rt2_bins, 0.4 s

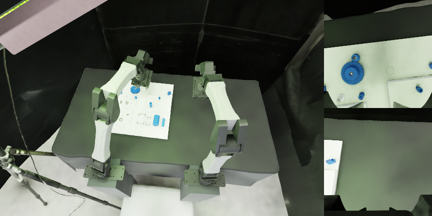R 379 -213 151, 50 1 -87, 0 -100 -1, 40. L 457 105 103, 37 -7 -92, -18 -98 0, 51. Camera -170 -43 932, 52 3 -86, 6 -100 1

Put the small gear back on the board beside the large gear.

0 128 128 128 128 128 128 119 163 147 118 126 110 121 81
